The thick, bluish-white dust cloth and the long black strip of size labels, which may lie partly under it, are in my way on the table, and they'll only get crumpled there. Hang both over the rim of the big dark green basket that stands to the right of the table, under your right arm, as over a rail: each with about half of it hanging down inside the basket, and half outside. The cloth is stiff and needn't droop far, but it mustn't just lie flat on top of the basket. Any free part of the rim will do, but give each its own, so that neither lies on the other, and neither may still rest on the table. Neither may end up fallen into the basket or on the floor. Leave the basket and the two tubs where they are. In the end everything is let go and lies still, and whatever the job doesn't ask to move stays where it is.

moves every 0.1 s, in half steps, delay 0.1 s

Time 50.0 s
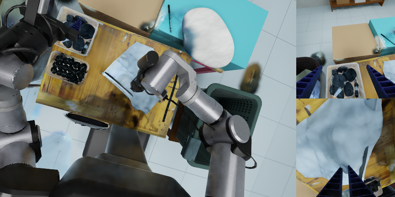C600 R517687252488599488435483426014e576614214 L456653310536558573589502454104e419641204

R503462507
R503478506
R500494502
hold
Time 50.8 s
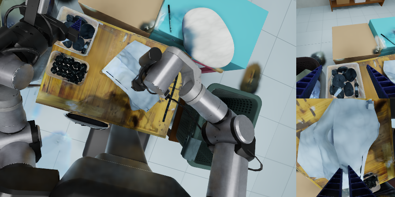C600 R517683253488599488435483426014e577612214 L456653310536558573589502454104e419641204

hold
hold
hold
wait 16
R504488501
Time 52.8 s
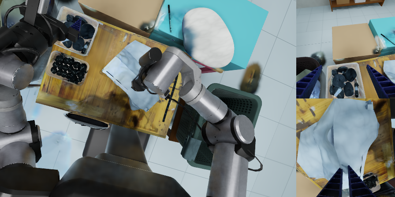C600 R517683253488599488435483426014e577612215 L456653310536558573589502454104e419641204

R507476505
R511450514
R515430517
R518418521
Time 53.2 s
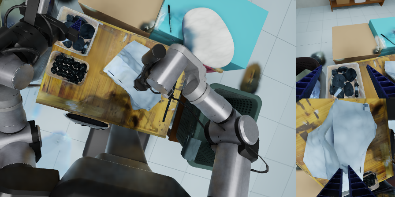C600 R521672254489599488435483426014e580606216 L456653310536558573589502454104e419641204

R520414521e518436519
R520414521e518428519
R522416522
R519426517
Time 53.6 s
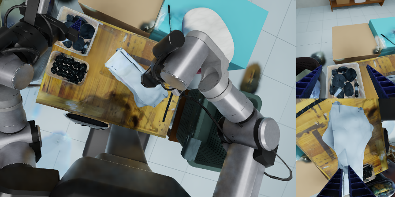C600 R525655257489599488435483426014e583595219 L456653310536558573589502454104e419641204

R516432519
R511454514e505448507
R506470509e507450505
R507488507
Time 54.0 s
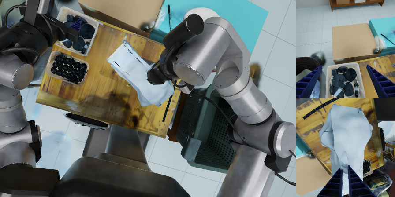C600 R527647259488599488435483426014e584588220 L456653310536558573589502454104e419641204

R501496504
hold
R498498500
R498498500
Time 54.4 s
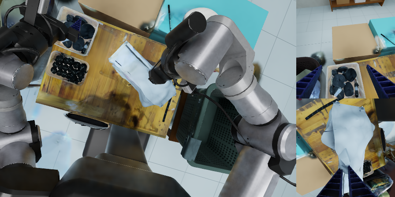C600 R528647260489599488435483426014e584586220 L456653310536558573589502454104e419641204

R498498502
hold
hold
hold
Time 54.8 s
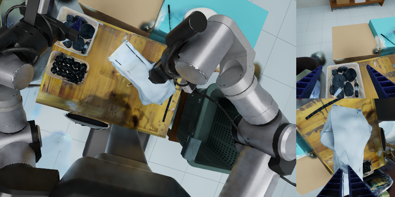C600 R528647260488599488435484426014e584586220 L456653310536558573589502454104e419641204

hold
hold
hold
hold
